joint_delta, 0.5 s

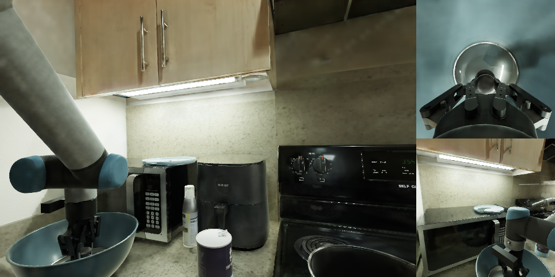R joints -165 -79 127 -137 -90 -92, 394 245 12, 0 0 -100, 96 29 0, 35. Camera 22 -299 326, 92 39 0, 39 -92 -3

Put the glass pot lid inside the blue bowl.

R502501502494497502521
